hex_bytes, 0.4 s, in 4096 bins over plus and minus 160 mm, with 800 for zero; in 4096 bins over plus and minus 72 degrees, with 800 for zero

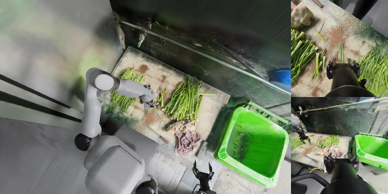R 373 1100 -161, 19 58 80, 97 0 -22, 88. L 10 1286 263, 0 100 0, -100 0 -6, 57. Camera 1308, 0 97 24, 100 0 0

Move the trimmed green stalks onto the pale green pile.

8008008008008008000007FE8018507FE8017FB96E
